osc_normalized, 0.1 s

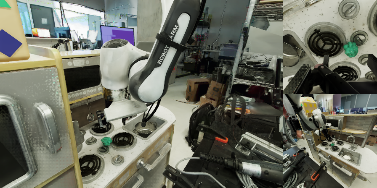R 640 82 211, 23 -16 -96, 36 93 -7, 65. Camera 241 396 549, 60 -71 -36, -75 -66 3

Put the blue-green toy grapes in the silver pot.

[0.048, 0.001, -0.055, 0.000, 0.000, 0.000, -0.43]
